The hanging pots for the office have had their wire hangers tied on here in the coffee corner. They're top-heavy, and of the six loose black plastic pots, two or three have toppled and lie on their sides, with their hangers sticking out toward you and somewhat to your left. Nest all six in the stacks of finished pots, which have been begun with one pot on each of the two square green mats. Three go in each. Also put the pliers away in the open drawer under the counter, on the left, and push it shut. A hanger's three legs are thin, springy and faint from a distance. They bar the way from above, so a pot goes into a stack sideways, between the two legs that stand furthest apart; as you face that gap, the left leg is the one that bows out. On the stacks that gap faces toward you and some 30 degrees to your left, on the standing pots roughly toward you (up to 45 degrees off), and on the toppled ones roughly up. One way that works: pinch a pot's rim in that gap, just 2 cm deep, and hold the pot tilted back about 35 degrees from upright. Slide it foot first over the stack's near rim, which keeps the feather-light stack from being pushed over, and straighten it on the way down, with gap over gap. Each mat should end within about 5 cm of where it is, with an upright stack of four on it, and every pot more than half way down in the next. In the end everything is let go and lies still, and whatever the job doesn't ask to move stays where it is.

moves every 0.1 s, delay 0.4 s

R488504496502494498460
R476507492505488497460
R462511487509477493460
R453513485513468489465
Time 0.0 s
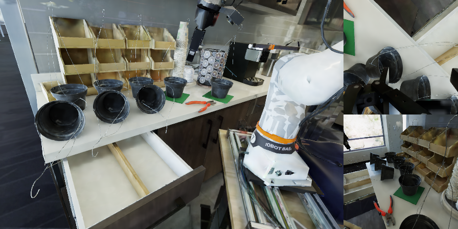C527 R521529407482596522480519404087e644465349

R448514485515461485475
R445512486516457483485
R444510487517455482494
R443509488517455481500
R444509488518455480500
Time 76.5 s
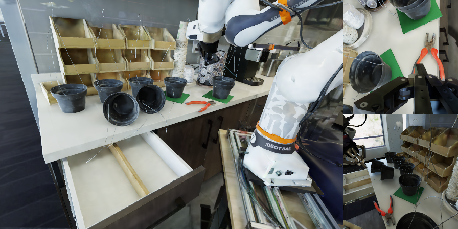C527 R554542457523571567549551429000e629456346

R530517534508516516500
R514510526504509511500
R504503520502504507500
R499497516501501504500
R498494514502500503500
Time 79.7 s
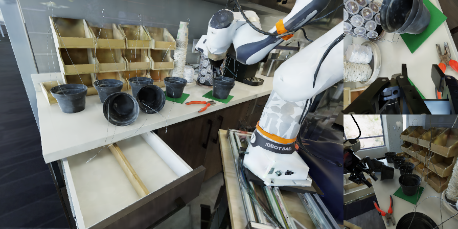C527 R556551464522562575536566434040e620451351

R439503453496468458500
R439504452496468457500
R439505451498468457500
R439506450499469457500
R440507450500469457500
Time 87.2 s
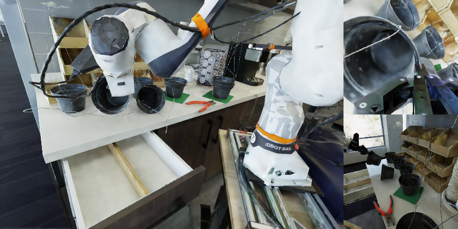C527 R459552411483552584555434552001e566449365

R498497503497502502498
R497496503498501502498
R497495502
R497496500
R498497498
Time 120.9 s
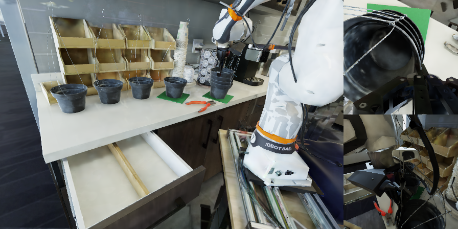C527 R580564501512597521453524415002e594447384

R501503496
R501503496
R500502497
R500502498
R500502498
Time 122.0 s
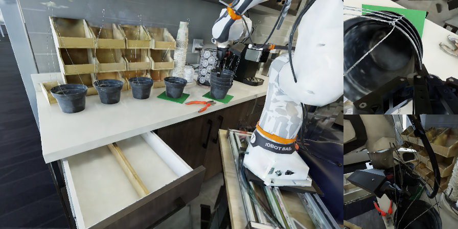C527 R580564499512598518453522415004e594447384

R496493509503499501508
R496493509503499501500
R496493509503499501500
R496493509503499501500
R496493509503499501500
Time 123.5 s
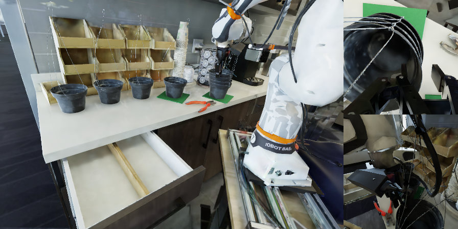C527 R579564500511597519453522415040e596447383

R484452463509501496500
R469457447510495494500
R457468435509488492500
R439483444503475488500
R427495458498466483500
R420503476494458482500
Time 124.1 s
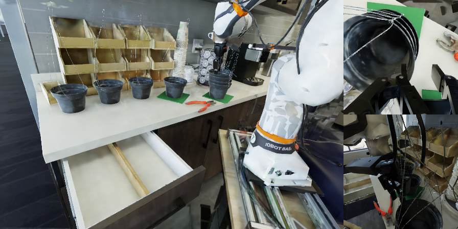C527 R572554494517595525457530415040e604447379

R416508489492454481500
R415511499491452483500
R413513506492452486500
R414518511493451490500
R416523512495451493500
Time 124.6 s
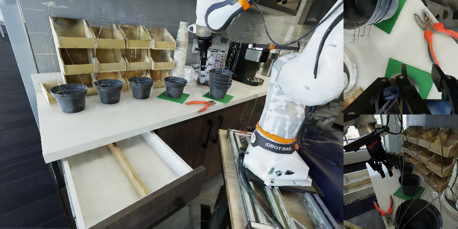C527 R542551477516594531503531405040e607447375

R422529514497452496500
R426534514498454499500
R435537516500459500500
R443539517501464501500
R454536519502472500500
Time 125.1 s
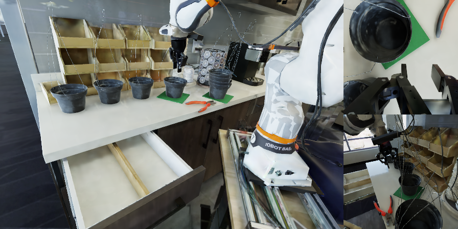C527 R508557475503596526562519424040e584447380

R463533521502479499500
R478523518502488499500
R488514514501494499500
R495507510
R499503507
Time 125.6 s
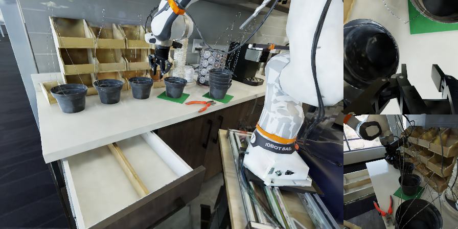C527 R486568477488596523589521459040e563452381

R500503505
R501504504
R501504503
R500504502
R500502501
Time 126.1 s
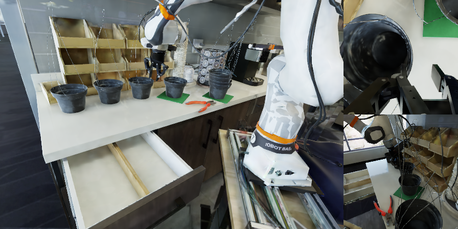C527 R483571480487596524591521464040e556456382

hold
hold
hold
hold
hold
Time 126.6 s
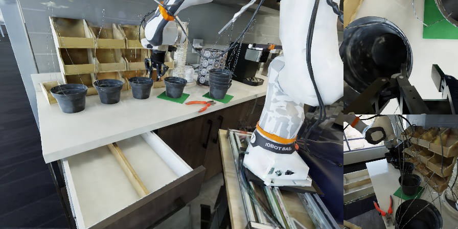C527 R483572481487596524591521464040e556456383

R498506501
R495513504
R494521507
R493527510501501499500
R494526510
R494522510
R495515509
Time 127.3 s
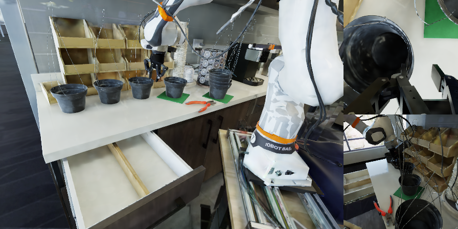C527 R482574481487597523591521463040e554457384

R496508507
R497502506
R497499505
R497498504501499502460
R498499503501499501460
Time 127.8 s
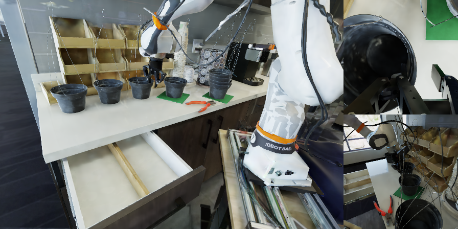C527 R481582483489597522591519462040e549461386

R499500503501500501463
R500500502501500501473
R500500500501500500482
R500501499500500500492
R501501498
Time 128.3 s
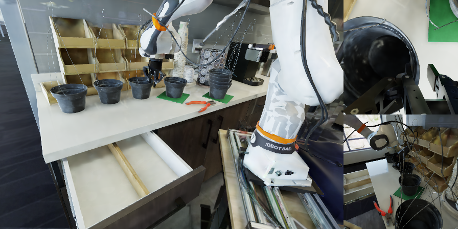C527 R481582484488597523590520462018e549462387

R501501499
R501501499
R501501499
R501501499
R501501499
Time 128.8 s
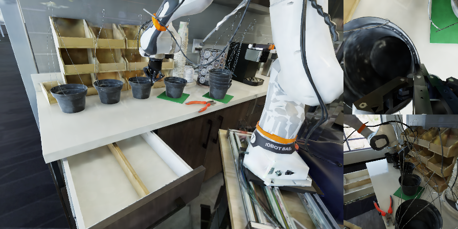C527 R480582484488596524590521463002e549461386

R501501499
R501501499
R501501499
R501501499
R501501499
R501501499
R502501499
R502501499
R502501499
R501501499
R502501499
R502501499
R502501499
R501501499
R501501499
R501501499
R501501499
R501501499
R502490496500501499498
R502480493
R504465480502503498498
R506451467503505497498
R507444454505507497498
R509443443505508498498
R513450442506509498498
R516457445505510499498
R513470461503507501498
R508479477502504503498
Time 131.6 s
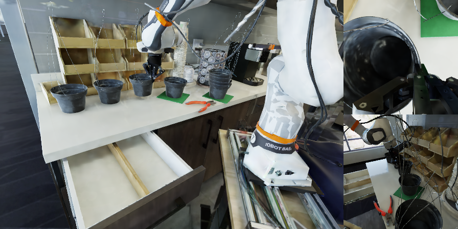C527 R482571476497596528589516458002e556456381

R504486490501502503498
R502489497501501503498
R499490498
R497490498
R497490498
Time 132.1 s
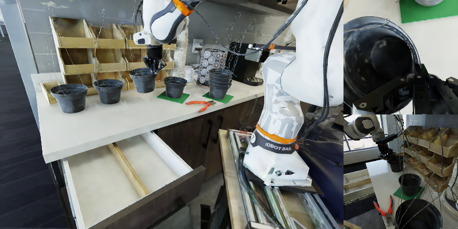C527 R486563462502595532586515451002e569449377

R498493498
R499496499
hold
hold
hold
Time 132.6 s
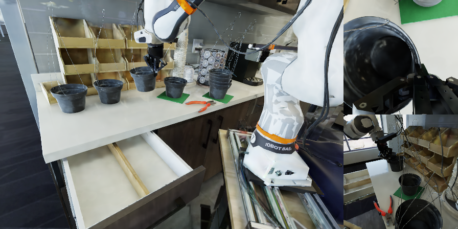C527 R486561462500594533585517451002e572449377

hold
hold
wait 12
R505493490503504499498
R511486478506509498498
R521480465510518497498
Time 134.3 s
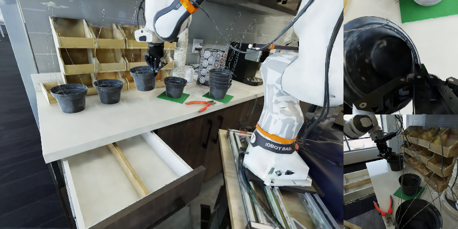C527 R486560462500594533585517451002e573448377

R531475454512525498498
R537474460515532502498
R541476469518535505498
R540482484520537508498
R538487494522538510498
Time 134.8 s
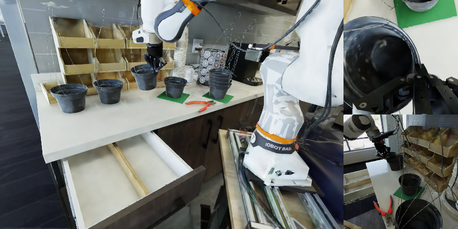C527 R489557457509590543579520442002e576447376

R532493503524538512498
R527496509525538514498
R520501515524534513498
R515505520523531512498
R511508526519524509498
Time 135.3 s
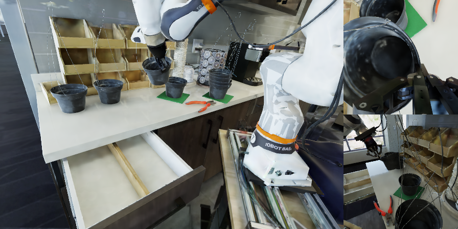C527 R499552450524578558544544422002e583446375

R509508532516518506498
R506504526510512502498
R503500518506507500498
R501497511503504500498
R500496506
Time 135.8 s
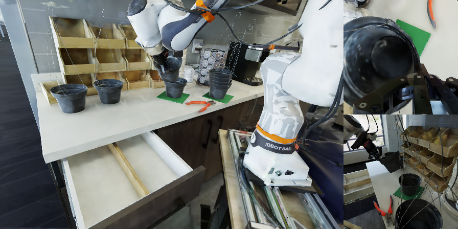C527 R504555457534567566506569428002e576447374

R502496505
R503496504
R503497504
R502498502
R501498500
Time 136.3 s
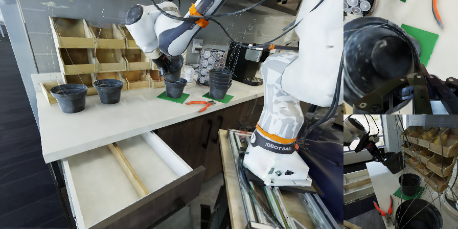C527 R504556459536565567503571430001e572448374

hold
hold
hold
hold
hold
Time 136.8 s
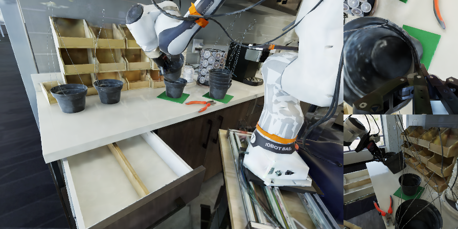C527 R504555460537564567502572430001e572448374

hold
R502504510500500499498
R504508520499499497498
R505513528499499497498
R504517533499498496498
R503519533499497497498
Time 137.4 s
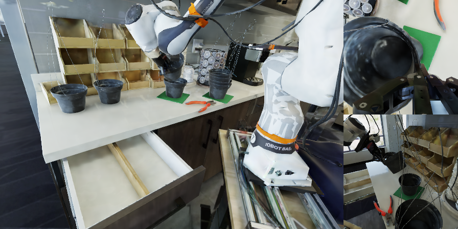C527 R505555460538564567502572430001e571448374

R502520531499496497498
R502522529498495497498
R502523527498494497498
R504526526495494495498
R507529524493494494498
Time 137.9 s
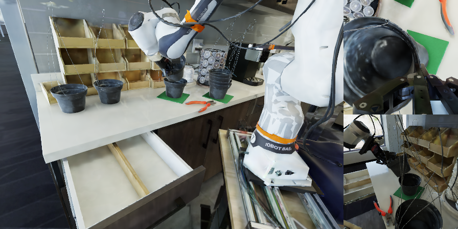C527 R508560470541562566505571430001e566450375

R505522519489496496498
R503515514486498500498
R501507509483499503498
R499502507482499505498
R499499505482499507498
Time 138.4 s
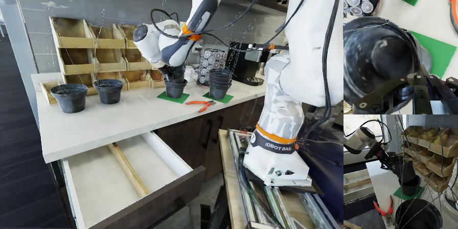C527 R512568478543562565513567427001e560453378

R499498503482499508498
R499499502482499509498
R499500502482500509498
R498503504483502508498
R497505507483503508498
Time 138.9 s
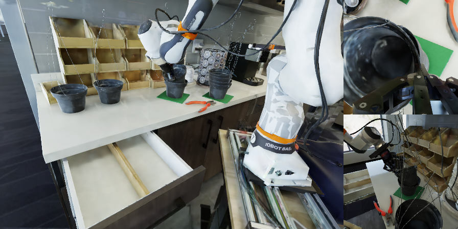C527 R514570482542576550510551415001e559454381

R494507508484506506498
R492509508485508504498
R491511507487511504498
R489513506489512504498
R491513505492512507498
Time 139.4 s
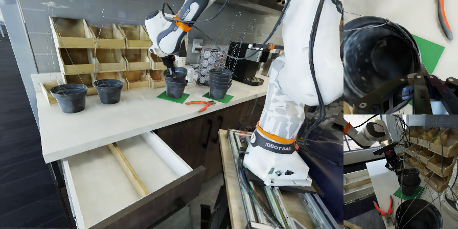C527 R514570484537587534503535406001e559455384

R494512504494512509498
R497511503495511510498
R498509503496511510498
R498509503497510509498
R497509503498510508498
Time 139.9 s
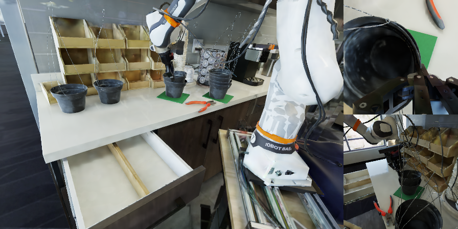C527 R511573485534592518487524404002e556458388

R496510503498509507498
R496511502499508506498
R496511502499507506498
R496511501499506505498
R497511501499505504498
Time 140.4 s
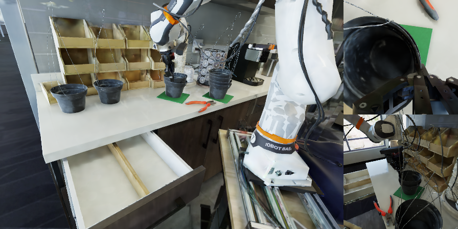C527 R510573486528595512475519405002e556458390

R498510501500504503498
R498510500500503503498
R498510500500503503498
R499507500500502502498
R501505499
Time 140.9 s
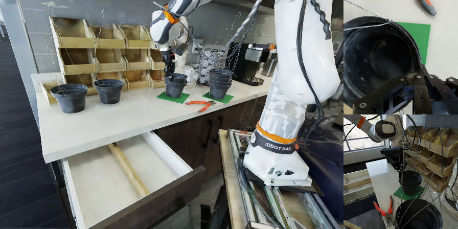C527 R509574486525596510470518406002e555459391

R502503498
R502502497
R502502497
R501501499500500500538
R501500500500500500538
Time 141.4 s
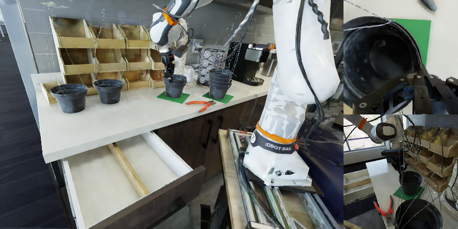C527 R509576487524597510469518407002e555460392

R501499500500500500535
R501499500500500500526
R500498500500499500517
R498496500500499500508
R497493500
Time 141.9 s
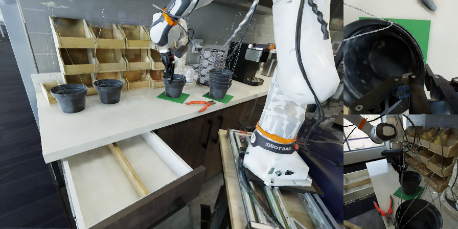C527 R509576487524597510468518407023e555460392

R497492500
R498492501
R498493500
R499494499
R501496498
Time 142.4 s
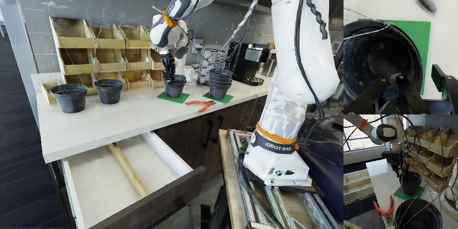C527 R509577487525596510468517407040e554460392

R501498498
R502499498
R502500498
R503501498
R502501498
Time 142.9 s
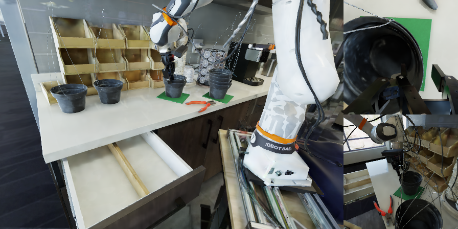C527 R508576488523597510468518407040e554460392

R502500499
hold
hold
hold
R497487497501500500500
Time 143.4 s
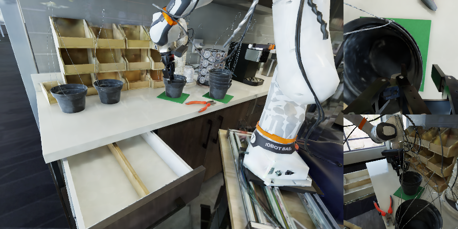C527 R508576487524597510469517407040e555459391

R494475494502500500500
R485461479507499498500
R478452466511499496500
R468461451510491497500
R461474440507484499500
R458491452501473502500
R457501468496466503500
R454506485494459505500
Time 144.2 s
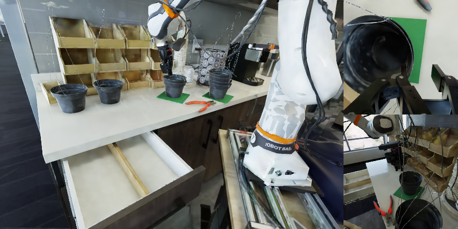C527 R502564480526595518474525407040e559456387

R452509494492456506500
R449510494492455507500
R446511494492455507500
R444512494493455507500
R443513494494455507500
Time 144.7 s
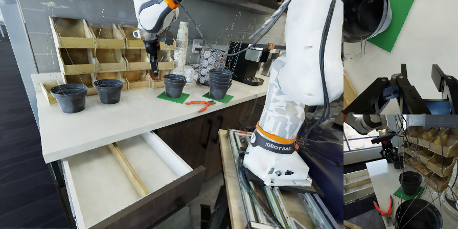C527 R483560465513597523521520404040e562453381

R441514495495455508500
R441516495496455508500
R443519498497459508500
R445521500498463508500
R449523506499472507500
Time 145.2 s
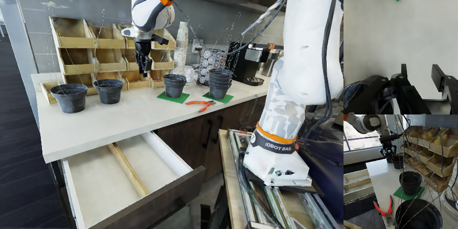C527 R468562459496599516567515427040e560454382

R452524511499479506500
R464520513499488505500
R473515514499494504500
R481511513500498504500
R485507511500500503500
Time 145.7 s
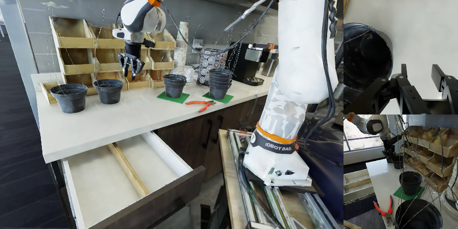C527 R452567455484598508591518463040e554458386

R487506509499501503500
R488506508499501503500
R490507508
R493506506
R496504503
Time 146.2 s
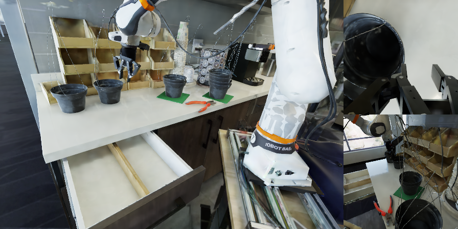C527 R448569456483598507593519469040e550461389

R498501500
R500499499
R501497498
R502498499
R502498499
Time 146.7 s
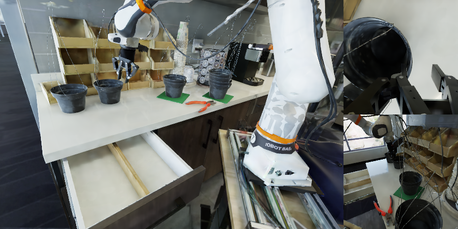C527 R446571459481598506593520468040e548463390

R503499498
R503499498
R503499498
R503499498
R503499498
R503499498
R503499498
R503499498
R503499498
R502500499
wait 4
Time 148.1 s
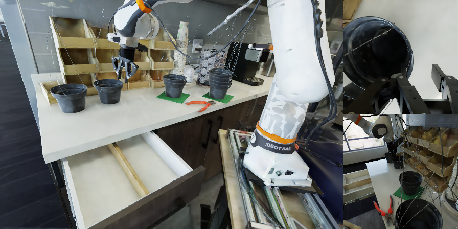C527 R446570458480598506593521468040e548463390

hold
R496510501500501500500
R491520501500503500500
R489529502
R485537503501503501500
R485536504
R486532505
R488522505
R489514505
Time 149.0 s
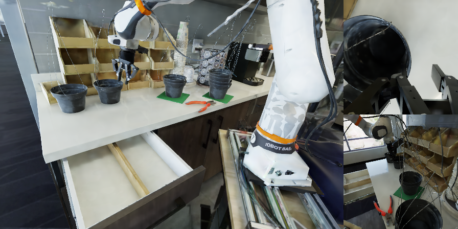C527 R445575458481598506592520468040e547464391

R489508505
R489505505
R489504505500502501460
R489504505500502501460
R489505505500502501463
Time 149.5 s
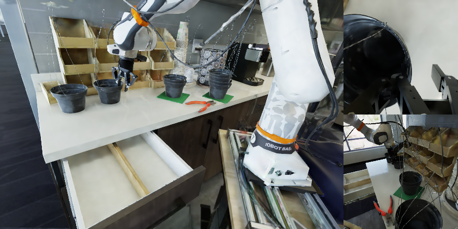C527 R445582458481598507592520468040e544467392

R490505504500502501473
R493505504500502500483
R496504503500501500492
R500504501
R503504499
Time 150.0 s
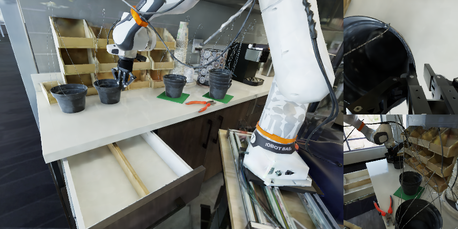C527 R443583459480598507592521467008e544468393

R503504499
R503504499
R503504499
R503504499
R503504499
R503504499
R503504499
R503504499
R503504499
R503504499
R503504499
R503504499
R503504499
R507494497500501498498
R511483495501502498498
R525470489503506496498
R538457484506509495498
R556450479509514493498
R569448474512517492498
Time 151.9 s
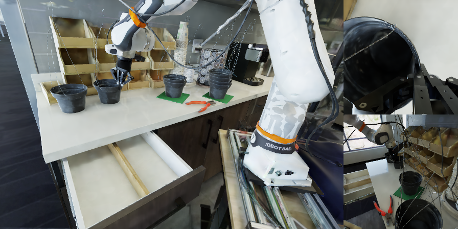C527 R441583459480598508591522465002e544468392

R578453473513520493498
R581459474513521494498
R578467477513521496498
R573472481513521497498
R555480485509515498498
